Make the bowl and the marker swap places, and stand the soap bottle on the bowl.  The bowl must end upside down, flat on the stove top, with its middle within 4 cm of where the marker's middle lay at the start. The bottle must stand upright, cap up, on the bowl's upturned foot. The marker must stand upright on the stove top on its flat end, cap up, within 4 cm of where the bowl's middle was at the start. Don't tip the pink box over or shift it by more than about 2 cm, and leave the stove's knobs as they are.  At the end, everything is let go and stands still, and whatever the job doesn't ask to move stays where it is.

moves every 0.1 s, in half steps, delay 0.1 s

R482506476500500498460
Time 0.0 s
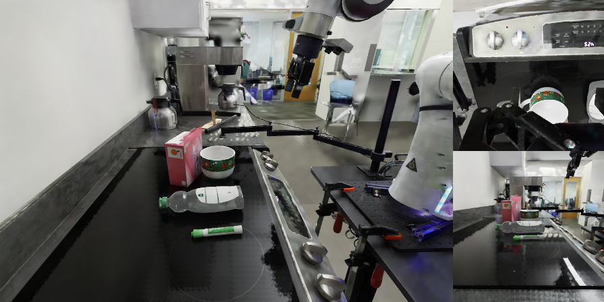C523 R552528434479598505498505400088e675434390

R466512453500498498460
R450516432500498496462
R439520421498498496472
R433524422498498496482
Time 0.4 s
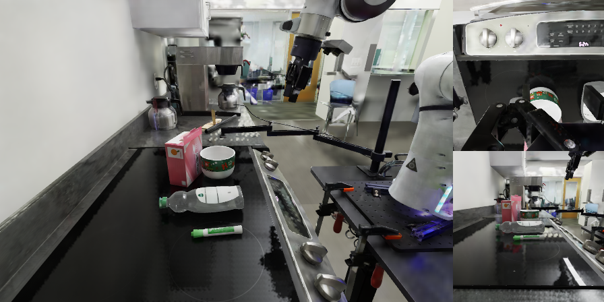C523 R548530426481598505501505400057e671433391

R431524426498500496491
R431526428498500496500
R429526428498500496500
R431526428497500494500
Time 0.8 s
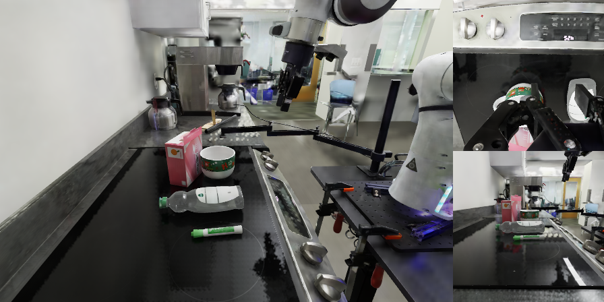C523 R540534414484599504504505400048e662430392

R429528428497498494500
R429530426497498494500
R429530426497498494500
R429532426497498494500
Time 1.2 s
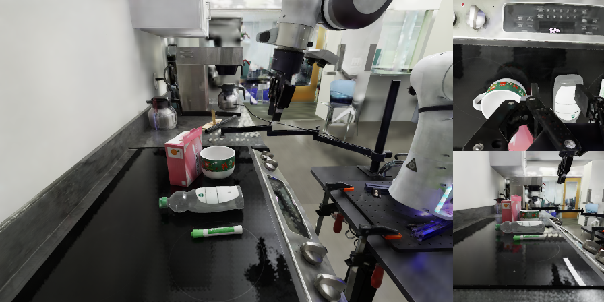C523 R532538404487599503507504400048e651428392

R429534424497498494500
R429534426497498494500
R429536426497500494500
R429536424495500494500
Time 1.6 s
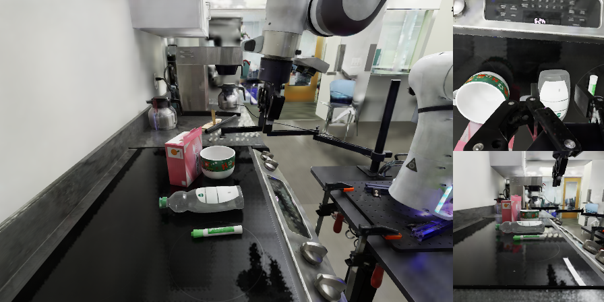C523 R524543393491600502511503401048e638427390

R429538426495498494500
R429540426497498494500
R429542426497498494500
R431542424497500494500
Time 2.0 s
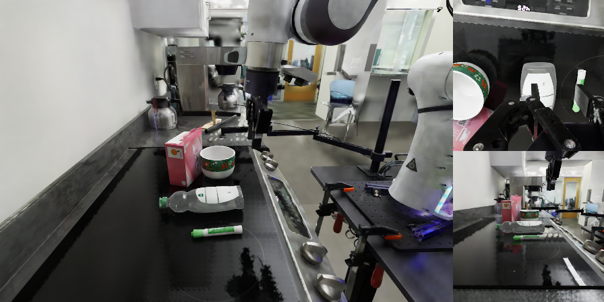C523 R516549382495600501514502401048e625428388

R431544424497500494500
R431546424497500494500
R433546428
R435550428498500496500
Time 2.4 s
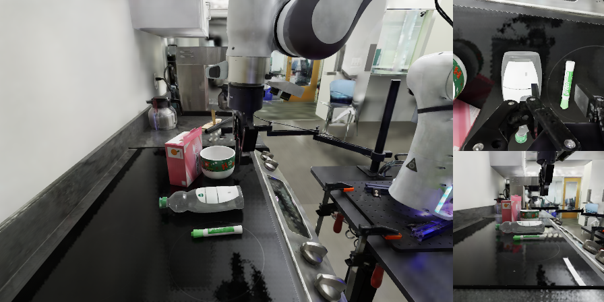C523 R508556372498600501516501401048e613432384

R439554429498500496500
R442552435
R453540450
R460538459
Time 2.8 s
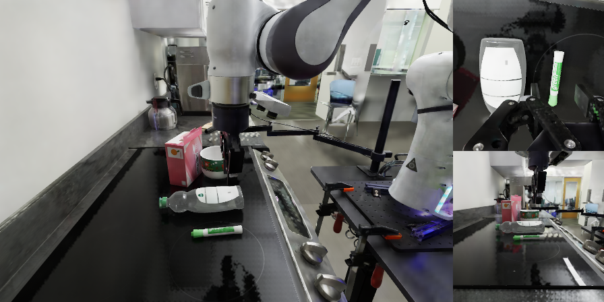C523 R502564363500600501518501402048e603436380

R467534469
R471532472
R476528476
R478524478
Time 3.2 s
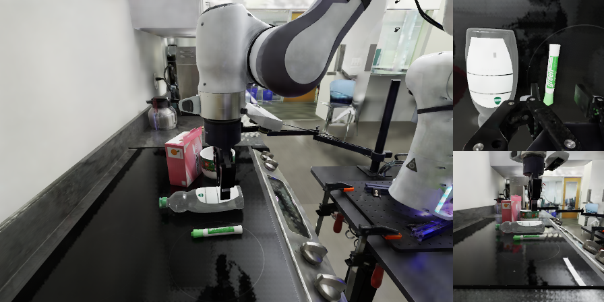C523 R499569360501600501518501402048e597439378

R480518480
R482516480
R482514480
R484514479
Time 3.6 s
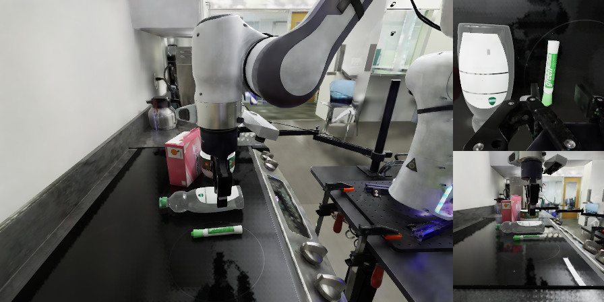C523 R498572359501600501518501402048e595441378

R484512481
R487508485
R489502487
R491498489
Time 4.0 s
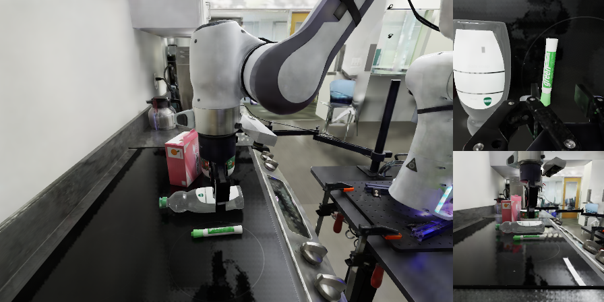C523 R497574358501600501518501402048e593442377

R491496489
R493496491
R495498494
hold
